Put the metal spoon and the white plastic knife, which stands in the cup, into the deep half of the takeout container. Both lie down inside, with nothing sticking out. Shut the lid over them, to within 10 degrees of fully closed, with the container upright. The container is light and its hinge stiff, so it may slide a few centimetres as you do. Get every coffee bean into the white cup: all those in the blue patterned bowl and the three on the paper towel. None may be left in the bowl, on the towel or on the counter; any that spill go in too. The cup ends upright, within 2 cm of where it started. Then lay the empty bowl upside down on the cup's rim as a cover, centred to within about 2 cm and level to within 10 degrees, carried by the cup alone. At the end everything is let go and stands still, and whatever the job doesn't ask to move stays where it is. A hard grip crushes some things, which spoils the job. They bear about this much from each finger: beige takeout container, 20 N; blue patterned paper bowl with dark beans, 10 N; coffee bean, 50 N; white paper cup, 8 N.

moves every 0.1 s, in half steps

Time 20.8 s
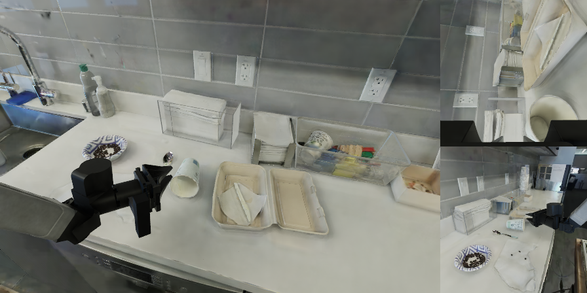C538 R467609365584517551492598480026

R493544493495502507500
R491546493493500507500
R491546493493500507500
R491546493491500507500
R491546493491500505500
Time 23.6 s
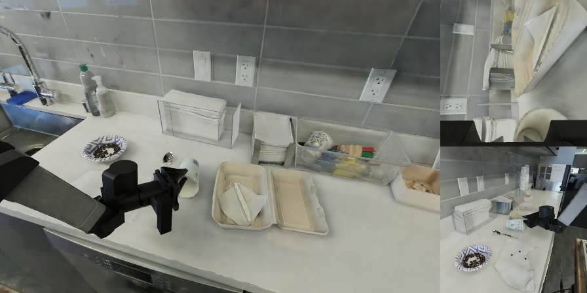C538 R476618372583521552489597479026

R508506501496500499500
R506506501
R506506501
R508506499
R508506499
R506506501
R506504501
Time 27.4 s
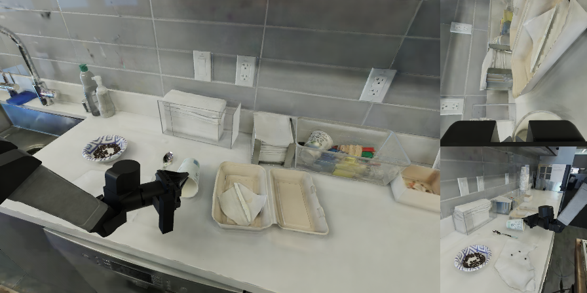C538 R477619372583522551489597476006

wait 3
R500494500
R500492500
R500482500
R502474502
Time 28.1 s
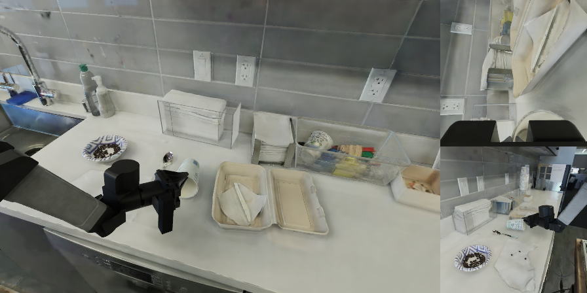C538 R477618371583522551489597477006

R502466502
R502464502
R501466504
R503468506
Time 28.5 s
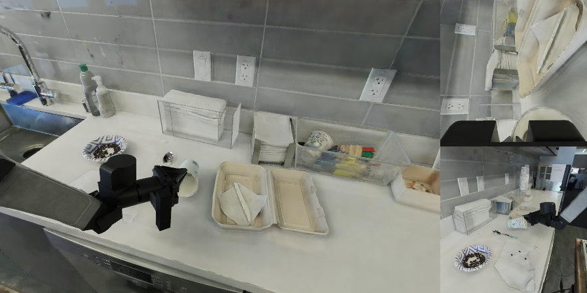C538 R476614371583522551489597477006

R505474509
R507476509
R507478511
R507480511
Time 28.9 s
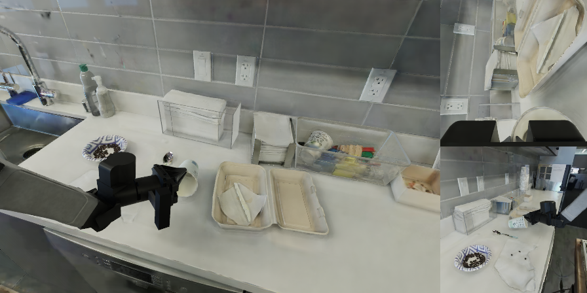C538 R476613370583524551488596475006

R506478513
R509476511
R509476511
R507478511
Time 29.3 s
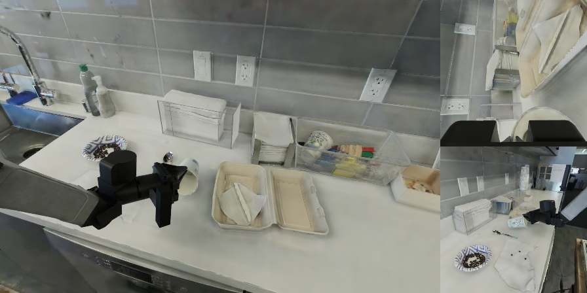C538 R477611371583523551488596476006

R503486506
R500496502
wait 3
R500502500500500498500
R502502500
R502512500501500496500
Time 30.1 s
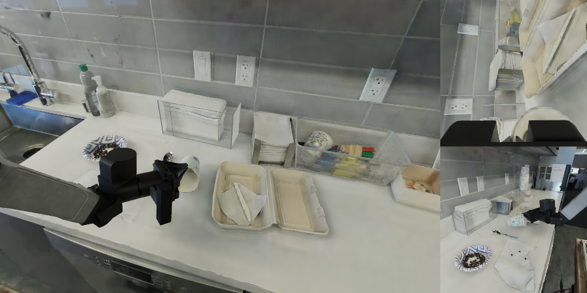C538 R477610372583522551489597477006

R502522502
R500532502
R500550500
R499562496
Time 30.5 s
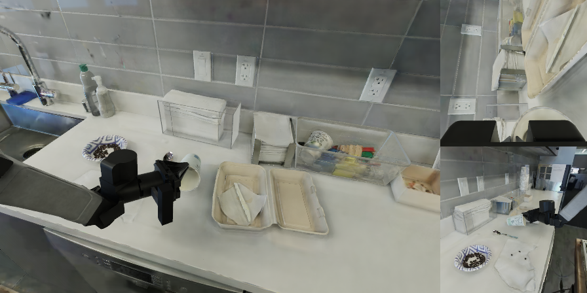C538 R478610373583519552491597480006

R499564494
R497552492494500499512
R497536494496500499512
R497524494496500497507
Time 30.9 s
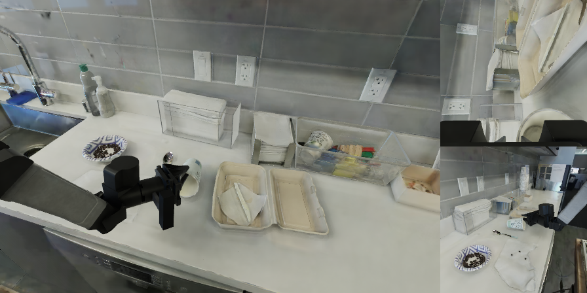C538 R478614373583519552490597479019

R497524494
R497528494494500499500
R497532492492500501500
R497532494492502501500
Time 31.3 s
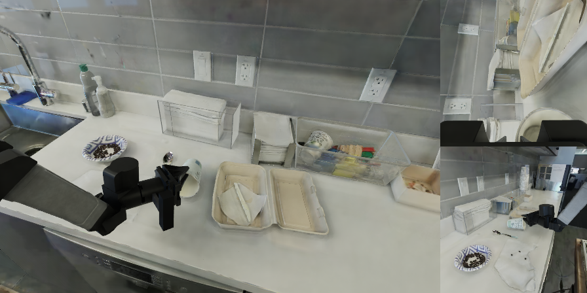C538 R477616372583519552491597479018

R499522494494502501500
R501510496
R502504498
R500504498500502502500
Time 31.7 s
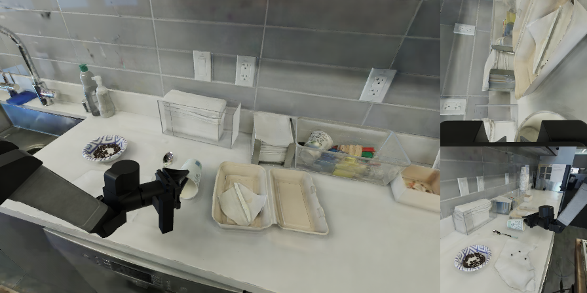C538 R477618372584520551491597477018

R500506498
R500506498
R500506498
R500506500
R500506500
R500506500
R500506500
R500506500
R500504500
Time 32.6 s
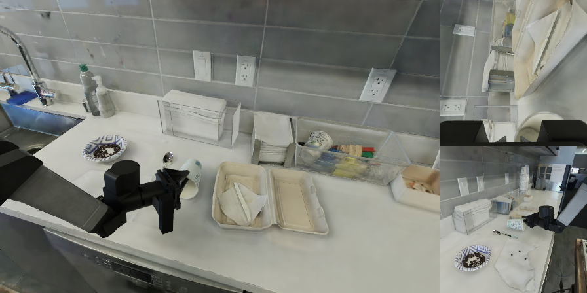C538 R478618371584520550490597477018

hold
hold
hold
hold
